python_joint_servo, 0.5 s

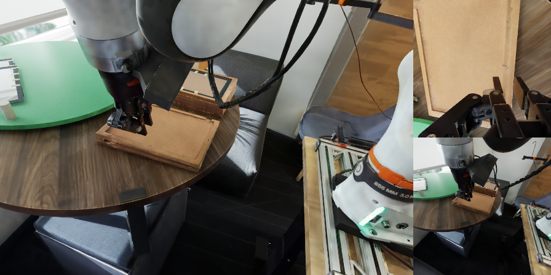R joints 19 9 6 -120 -21 122 33, 515 174 95, 3 -29 -96, -7 95 -29, 22. Camera 295 485 391, 21 -74 -65, -93 -36 12
arm.servo_j([0.339, 0.157, 0.097, -2.099, -0.365, 2.136, 0.572])
arm.gripper.move(0.022)

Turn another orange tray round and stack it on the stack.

arm.servo_j([0.341, 0.217, 0.089, -2.120, -0.393, 2.209, 0.609])
